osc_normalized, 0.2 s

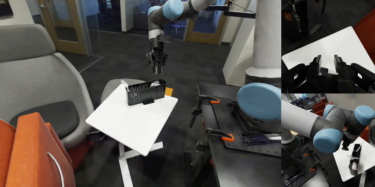R 436 -193 242, -17 49 -85, 72 66 23, 28. Camera 411 476 593, 13 -78 -61, -98 -18 2

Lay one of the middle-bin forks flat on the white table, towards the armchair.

[0.070, -0.131, -0.164, 0.053, 0.032, 0.366, 0.34]
